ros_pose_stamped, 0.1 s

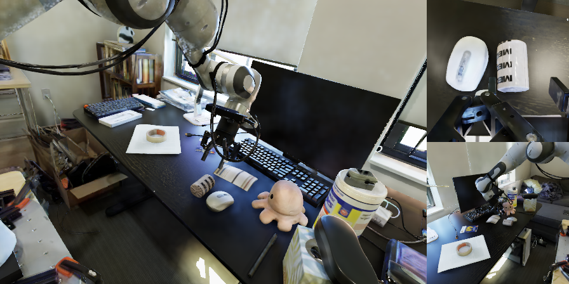R 570 -88 94, -58 -8 -81, -14 99 0, 65. Camera 68 -457 491, 71 53 -45, 65 -75 13
pose: {position: {x: 0.5700, y: -0.0879, z: 0.0938}, orientation: {x: 0.066, y: -0.950, z: 0.023, w: 0.304}}
gripper: {position: 0.0649}

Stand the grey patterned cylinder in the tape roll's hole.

pose: {position: {x: 0.5547, y: -0.0909, z: 0.0528}, orientation: {x: 0.064, y: -0.951, z: 0.020, w: 0.301}}
gripper: {position: 0.0651}
